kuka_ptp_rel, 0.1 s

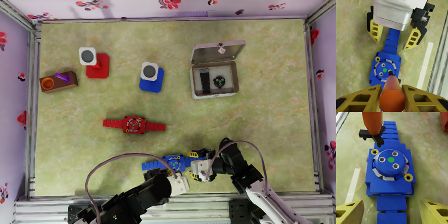R joints 29 87 23 10 -47 -50, 184 -63 41, -1 83 -55, 100 6 7, 54. L joints -56 74 57 -40 10 14, 160 14 160, 15 -53 -83, -96 -29 2, 18. Camera 307 20 862, 9 0 -100, -2 -100 0

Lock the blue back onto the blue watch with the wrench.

R: GRIP(54.5)
L: PTP_REL {A1 0.03, A2 0.14, A3 0.01, A4 0.08, A5 -0.09, A6 0.04}
L: GRIP(3.2)
